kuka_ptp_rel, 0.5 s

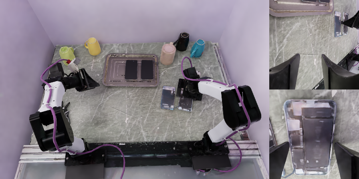R joints 13 90 45 -24 12 27, 294 -262 20, 39 -13 -91, -30 -96 1, 84. L joints 14 85 59 -34 53 -2, 325 243 167, 49 -71 -51, -22 -67 71, 41. Camera -187 61 965, 51 -2 -86, -7 -100 -2

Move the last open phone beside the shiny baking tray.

R: PTP_REL {A1 0.01, A2 -2.26, A3 -0.03, A4 -0.18, A5 0.19, A6 0.22}
R: GRIP(37.4)
L: GRIP(39.9)
